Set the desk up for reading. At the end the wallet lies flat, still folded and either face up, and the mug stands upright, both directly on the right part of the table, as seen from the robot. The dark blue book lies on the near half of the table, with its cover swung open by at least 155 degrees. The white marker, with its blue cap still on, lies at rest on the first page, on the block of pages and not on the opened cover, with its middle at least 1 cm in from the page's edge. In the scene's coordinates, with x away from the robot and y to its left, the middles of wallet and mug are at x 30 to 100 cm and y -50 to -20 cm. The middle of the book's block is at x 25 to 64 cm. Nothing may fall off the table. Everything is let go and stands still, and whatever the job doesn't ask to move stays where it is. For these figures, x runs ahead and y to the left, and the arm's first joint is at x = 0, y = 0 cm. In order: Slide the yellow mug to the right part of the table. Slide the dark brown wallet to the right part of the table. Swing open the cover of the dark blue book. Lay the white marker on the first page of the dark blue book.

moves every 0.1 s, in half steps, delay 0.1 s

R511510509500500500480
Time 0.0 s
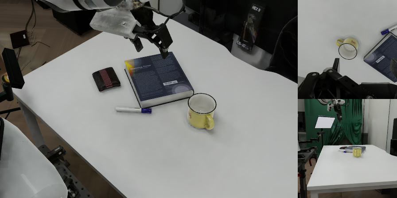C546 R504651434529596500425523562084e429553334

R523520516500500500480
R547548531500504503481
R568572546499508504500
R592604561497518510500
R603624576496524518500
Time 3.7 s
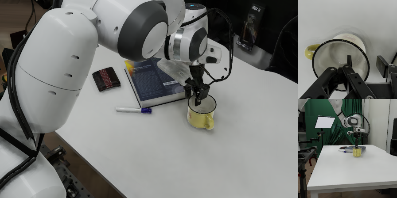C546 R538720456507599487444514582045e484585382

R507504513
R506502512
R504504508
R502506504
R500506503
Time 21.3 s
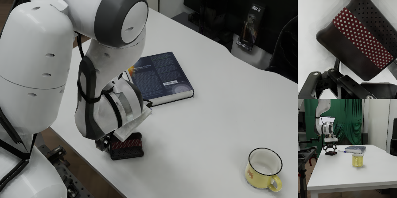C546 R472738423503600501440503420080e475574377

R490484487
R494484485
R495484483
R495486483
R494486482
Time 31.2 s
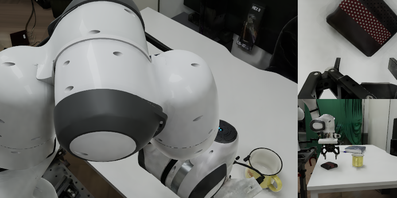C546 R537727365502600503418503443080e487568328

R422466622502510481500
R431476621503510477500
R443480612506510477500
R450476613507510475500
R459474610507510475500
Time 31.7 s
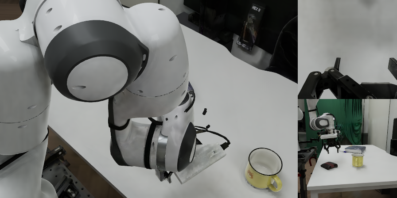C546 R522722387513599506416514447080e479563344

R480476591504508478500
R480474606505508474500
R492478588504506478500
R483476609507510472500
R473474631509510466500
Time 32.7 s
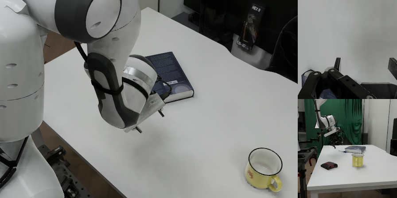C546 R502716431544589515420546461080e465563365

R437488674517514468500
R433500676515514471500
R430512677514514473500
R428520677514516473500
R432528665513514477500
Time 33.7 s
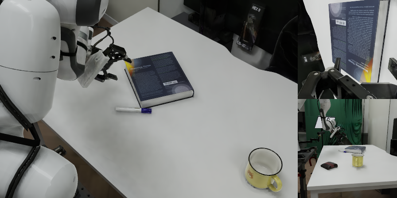C546 R479709487572564527439577482080e455578392

R497520508492506501500
R496516502492506501500
R496516499492506501500
R496516499492504501500
R496516502493504499500
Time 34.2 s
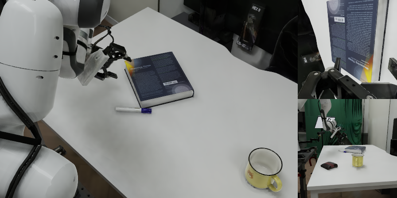C546 R479710488572564525438576483080e456580394

R495514503494502498500
R495510503
R496506502
hold
R503496500
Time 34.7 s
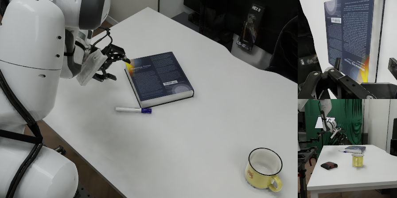C546 R478713488573565522438576481080e455582396

R504494498
R504494498
R504494498
R502494497
R501494498
R500494497
R500494497
R508514499502500501465
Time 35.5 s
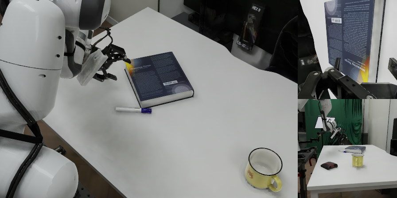C546 R479713488573565522438576481080e455583396

R516534500502498501465
R526558503502498501466
R531582506502496501482
R531584512
R530580521504496501500
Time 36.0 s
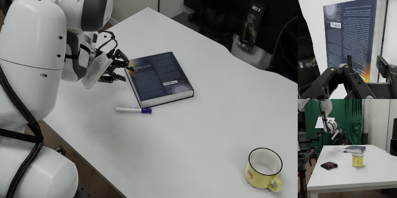C546 R483717486573565521438576480045e457585397

R525558527506496502500
R524538531507496501500
R516508528509496502500
R510488523509496502500
R505476519506496502500
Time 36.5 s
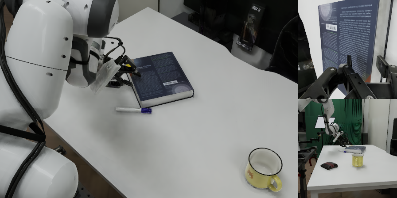C546 R488723488574564521439576480045e459589400

R506468515506496502500
R516448515504496501500
R526430515
R540408516
R553392513
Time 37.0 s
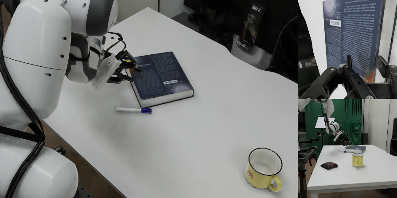C546 R489718491573564522439577480045e459587399

R557394509
R553404503
R542422498
R531438493
R516462490
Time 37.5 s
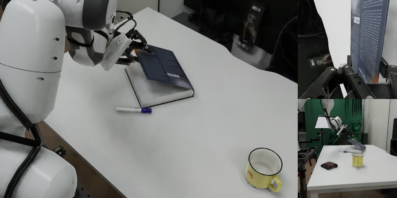C546 R500699495574563523440578481045e459579392

R505482487
R500496484
R495502483
R495502483
R495502486
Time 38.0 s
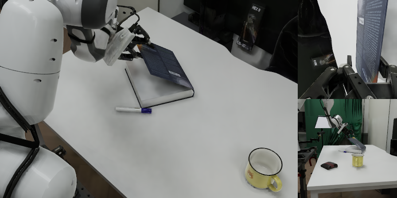C546 R501696495574563523440577481045e460578390

R499498492
R501498496
hold
hold
hold
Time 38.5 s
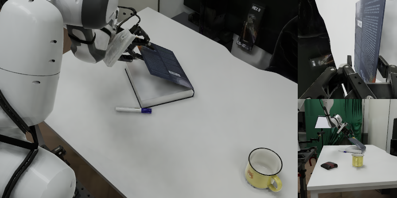C546 R500696493573565523438576480045e460576389

hold
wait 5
R500502503500500500460
R500502503500500500460
R500502503500500500460
R500500503500500500473
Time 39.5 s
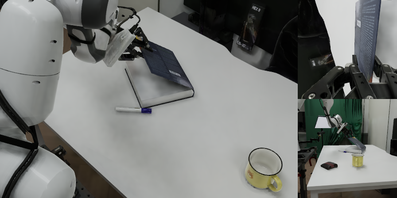C546 R500696493573565523438576480012e460576389

R500500503500500500488
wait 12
R491502505500502500496
R480502510500504500496
R459502516500508500496
R439504523500510500496
R411504529500514500496
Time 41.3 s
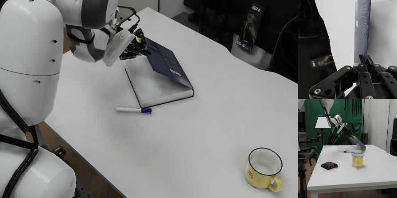C546 R500696493573565522438576481004e460577389

R389504535502514501496
R377504541503514500496
R374504541503514500496
R377504541504516501496
R381504539504516501496
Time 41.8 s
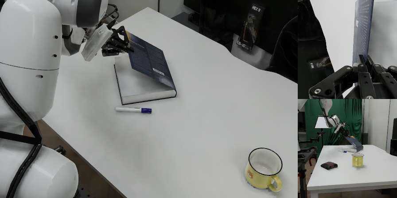C546 R483697498575565515437576485004e454581395

R384506538504516501496
R384506538504516501496
R382506537504516501496
R381506539504516501496
R388504537506514502496
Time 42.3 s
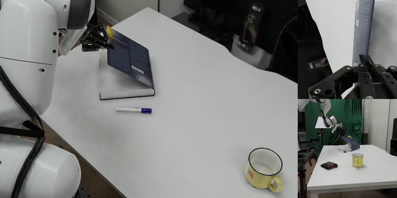C546 R465697503576564509437577490004e446588402

R396504533506514502496
R413500526505512504496
R430498521503510502496
R450498515503508502496
R467498510503506502496
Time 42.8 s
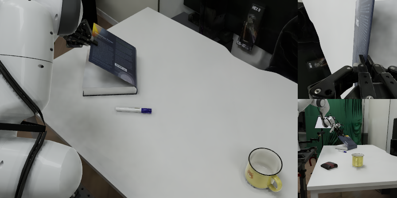C546 R451697507577564506436577494004e439594406

R475498506503504502496
R478498506
R479498504
R479498504
R479498504
R480498502
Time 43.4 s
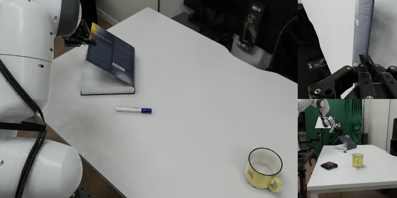C546 R449697508576564505436576495004e438596407

R486500502
R491500498
R496500499
hold
hold
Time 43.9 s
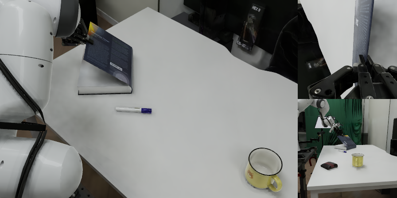C546 R448697509576565505435576496004e437596407

hold
hold
R501500498500502500540
R501500498500502500540
R501500498500502500540
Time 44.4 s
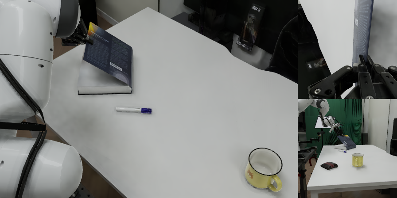C546 R447697509576565505435576497010e437596407

R509502495498500499528
R518506494497500498516
R519508495
R517508495
R512506497
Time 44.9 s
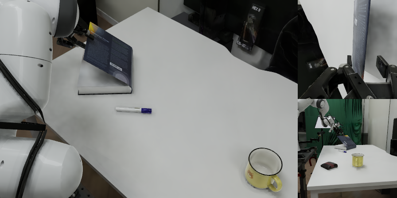C546 R446696509576565505435576497045e437597407

R507502498
hold
hold
hold
hold
R510484500
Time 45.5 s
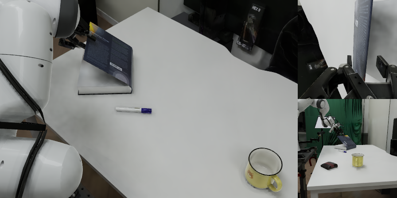C546 R448697508576564504436576497045e437597407

R519470502500500503500
R540450504501500508500
R558430504500502516500
R587414502500500526500
R612406496500500536500
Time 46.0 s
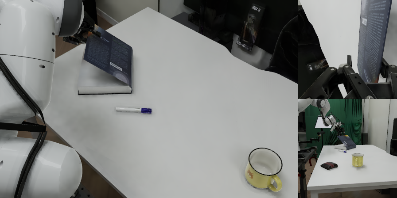C546 R453692510574567503433574497045e441594406

R637414493499500540500
R651426491500500543500
R657454491500500543500
R653478493500500543500
R648508496500500543500
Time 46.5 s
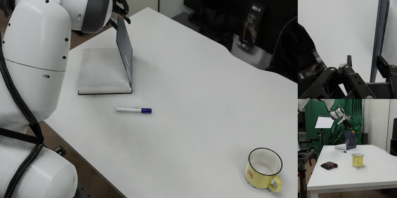C546 R485679511551586502414551496045e459585396

R641526501500500543500
R635548512500500543500
R630570523500500546500
R621598531501500547500
R614618536502502550500
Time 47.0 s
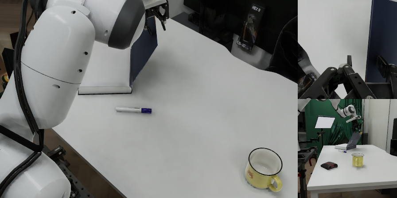C546 R511684507531595500405530495045e474589393

R600634538503502545500
R586640537502502540500
R561630535502502527500
R541614532502504517500
R521586529503504510500
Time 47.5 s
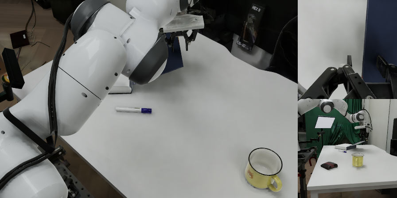C546 R530707509509600500401509494045e485613398

R507560526501502506500
R498530522
R496510518
R495500513
R494496511
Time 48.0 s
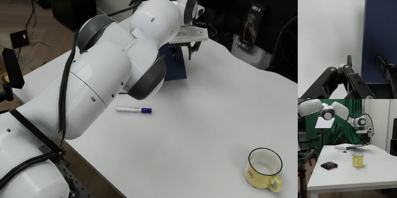C546 R533718511506600501400506495045e485626401

R494498508
R494500508
R495502509
R499502507
R501504506
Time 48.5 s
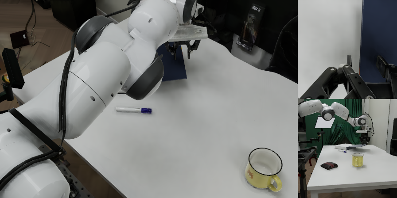C546 R532717512505600500400505495045e484627402

R503502502
hold
R502498497
R501496498
hold
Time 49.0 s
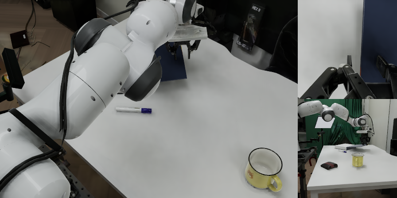C546 R532718513505600500400505496045e483628403

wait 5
R500476497
R500456497
R488436486
R478422473
R458430447497486500500
R442444424496472502500
R425460401496448502500
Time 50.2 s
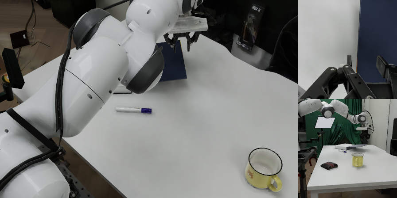C546 R530708512505600501400505492045e484619400

R416472381493430502500
R407484366494416501500
R403488358496408499500
R401494357497404498500
R402498355497402495500
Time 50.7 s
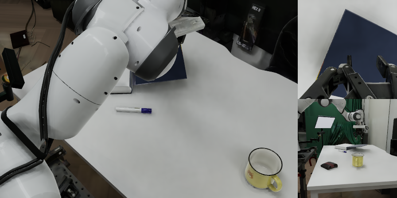C546 R516703497499600501414500449045e490597387

R404502359498402493500
R406506363499402494500
R407512366502402494500
R410516369502402494500
R416528376502414494500
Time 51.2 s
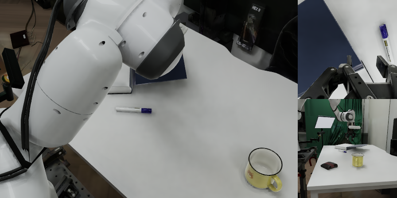C546 R498705476497600499461498408045e491584373

R422534383502424494500
R443544410505450494500
R461550434505470494500
R479534458505486494500
R491516475503492492500
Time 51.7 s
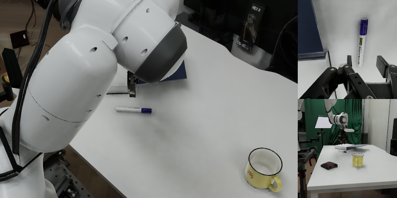C546 R486715460496600498496498400045e491579366

R496502489505494494500
R497496495505496494500
R497496495505496494500
R497496495505496494500
R496496492502496494500
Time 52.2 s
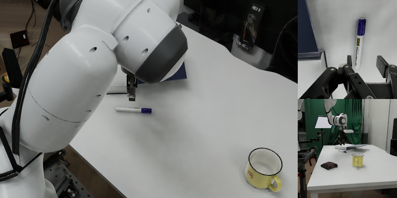C546 R486716459497600499498499400045e491579366

R497496490
R502494491
R502494494
R502496497
hold
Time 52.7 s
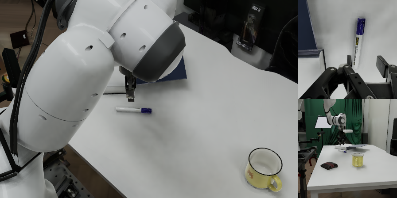C546 R485715458499600499499499400045e490578366

hold
hold
hold
R502522501
R503542500
R502576501
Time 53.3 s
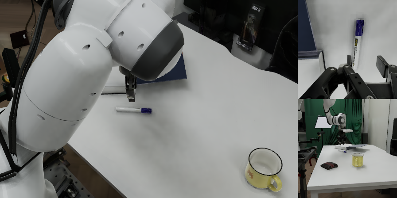C546 R486715457501600499499499400045e490578366

R496606505
R487608510501500506500
R482600516499500507500
R486578522499500507500
R490562525501500506500
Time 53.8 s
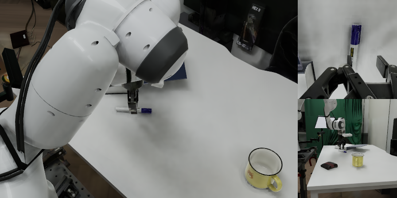C546 R487728454502600500499500400045e492583370

R495544526
R494534523
R494526521
R494524521
R492524519
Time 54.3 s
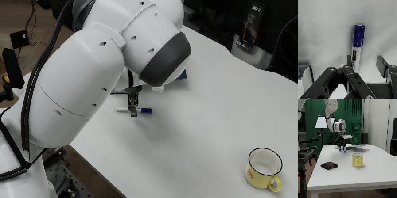C546 R487732455501600500499500400045e494587372

R492524519
R492524517
R494520511
R499512504
R503504500
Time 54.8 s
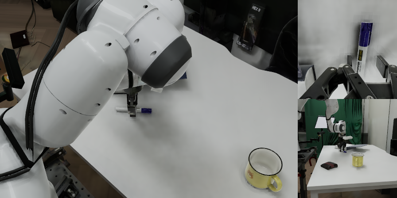C546 R486735458499600501499501400045e495589374

R505496497
R504494495
R502494494
R501494496
R501494496
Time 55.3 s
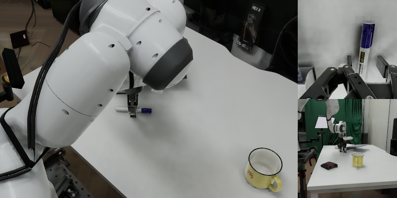C546 R486736458499600500498500400045e495590374

R501494496
R500494497
R500492497
R500492497
R501494496
R501494496
R504494495
R504494495
R502496494
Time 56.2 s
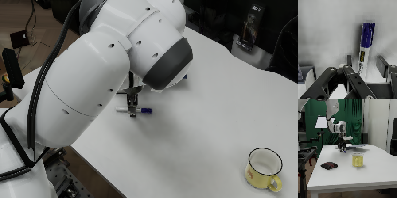C546 R486735458500600500499500400045e495590374

R499496494
R498498493
R497500495
R498500496
hold
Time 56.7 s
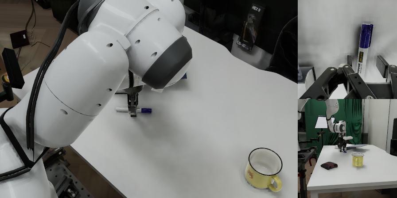C546 R486735458500600500499500400045e495589374

hold
hold
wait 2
R499500502499500502460
R499502502499500502460
R499502502499500502460
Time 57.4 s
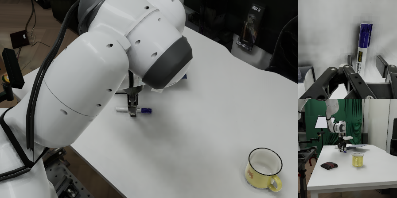C546 R486735458500600500499500400035e495589374

R499500502499500502472
R499502502499500502484
R499502502499500502485
R499502502499502502485
hold
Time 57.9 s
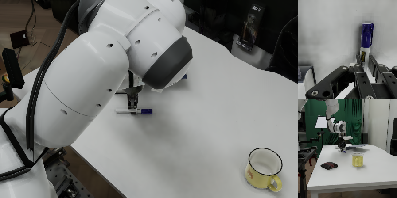C546 R486735458500600500499500400015e495589374

R499488502
R500476503
R495440513
R492408524
R477384548
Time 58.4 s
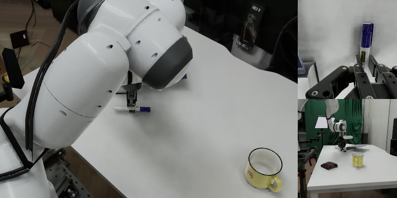C546 R485731459497600499498499400015e494588373

R467372568
R454386591501498493490
R445402609502498494490
R439432627
R433456641
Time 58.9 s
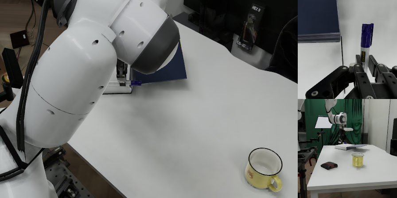C546 R476710472498600500500500400015e487581373

R430490648
R426522656500506500490
R436574640499508502490
R447614623499508504490
R470626591499508504490
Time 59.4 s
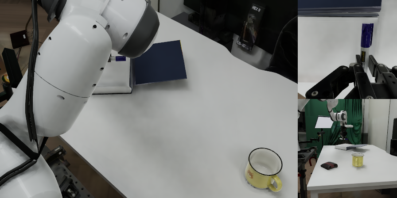C546 R460706496501600500502500400015e479588388

R491620564500508503490
R508594542500508500490
R515568532502508497490
R515552530504506495490
R513546528505504494490
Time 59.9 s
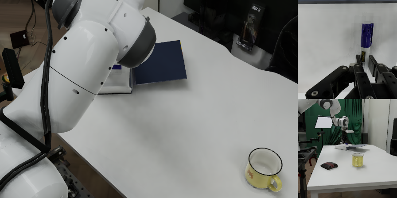C546 R458719501496600497500497400015e479600397

R509540527506504492490
R507536526506504492490
R507532526506504492490
R507530526505504494490
R507530526505504494490
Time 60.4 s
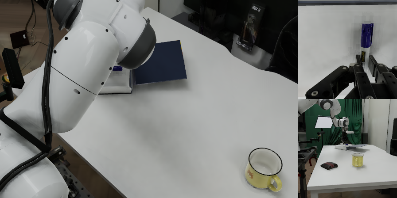C546 R458721501497600497500497400015e479602398

R506528522504504495490
R500522516
R501512508
R502500504
hold
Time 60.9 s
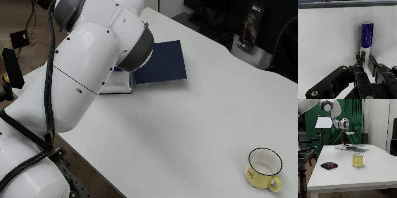C546 R459725504499600499498499400015e478605400

R501500496
R501500496
R501500496
R501500496
R501500496
R501500496
R501500496
R501500496
R501498496500498500540
R501498496500498500540
R501498496500498500540
